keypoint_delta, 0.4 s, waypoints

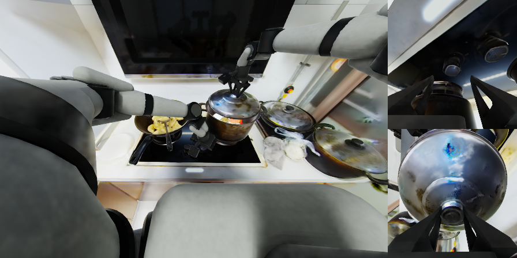R 213 270 521, 0 100 1, -41 -1 91, 42. L 54 489 360, 11 98 18, -85 0 53, 78. Base. Camera 561, 0 71 70, 100 0 0

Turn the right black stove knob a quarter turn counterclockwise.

R502513500484500538519501461 L502530504498501503506500498 B500500500
